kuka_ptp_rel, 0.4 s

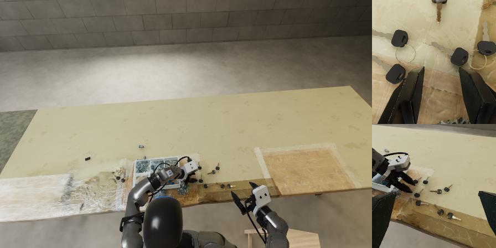R joints 38 -61 -109 -22 89 73 43, 164 -277 232, 88 37 -29, 37 -93 -5, 82. L joints -94 21 -66 26 -64 52 -21, 325 -113 22, 14 -67 -73, -96 -26 5, 35. Camera -114 -61 963, 65 -2 -76, -7 -100 -3

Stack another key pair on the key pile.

L: PTP_REL {A1 0.11, A2 -0.92, A3 -4.36, A4 4.20, A5 6.47, A6 -12.78, A7 -15.48}
L: GRIP(35.4)
